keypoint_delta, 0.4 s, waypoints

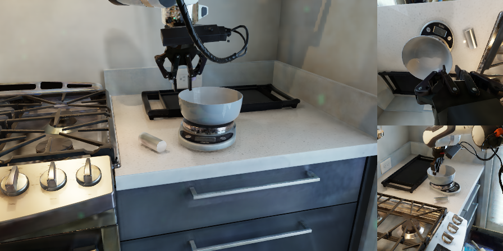R -17 231 879, 2 98 17, -98 6 -21, 36. Camera 369, 0 36 93, 100 0 0

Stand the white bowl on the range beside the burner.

R492548501469502493539499509
